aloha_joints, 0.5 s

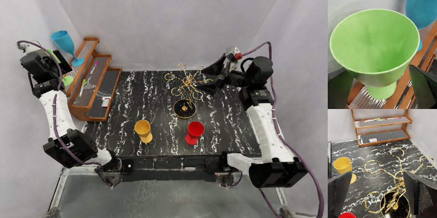R joints 0 67 71 -3 -69 1, 287 -142 412, 35 94 0, 94 -35 0, 88. L joints 32 83 88 -14 1 -1, 392 545 396, 84 51 -16, 52 -85 2, 88. Camera -126 8 851, 51 2 -86, 0 -100 -3
[0.562, 1.456, 1.532, -0.251, 0.013, -0.022, 0.99, 0.008, 1.168, 1.231, -0.054, -1.200, 0.024, 1.00]

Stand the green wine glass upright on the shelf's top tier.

[0.564, 1.314, 1.459, -0.323, 0.016, -0.020, 1.00, 0.008, 1.168, 1.231, -0.054, -1.200, 0.024, 1.00]
